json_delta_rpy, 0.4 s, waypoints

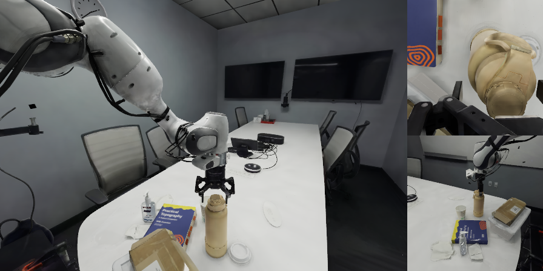R 585 -257 231, -2 1 -100, 47 -88 -2, 88. Camera 104 -516 653, 81 52 -27, 53 -85 -1

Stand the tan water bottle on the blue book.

{"arm": {"position": {"x": 8.1, "y": -4.7, "z": -18.4}, "rotation": {"roll": -0.3, "pitch": -1.1, "yaw": 0.1}, "grip": 0.96}}
